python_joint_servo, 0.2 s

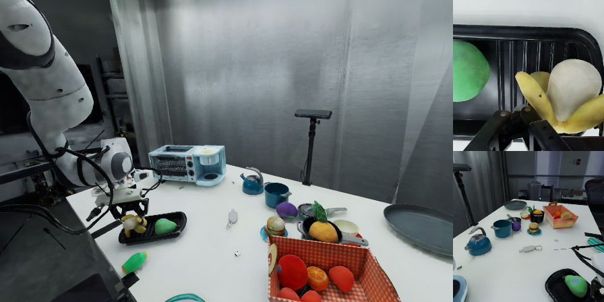R joints 3 10 37 -144 -14 152 0, 346 305 57, 0 0 -100, -79 61 0, 54. Camera 144 -400 515, 71 65 -29, 66 -75 -7
arm.servo_j([0.050, 0.179, 0.638, -2.522, -0.250, 2.659, -0.004])
arm.gripper.move(0.054)

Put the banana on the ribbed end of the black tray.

arm.servo_j([0.072, 0.211, 0.618, -2.482, -0.276, 2.644, 0.043])
arm.gripper.move(0.068)
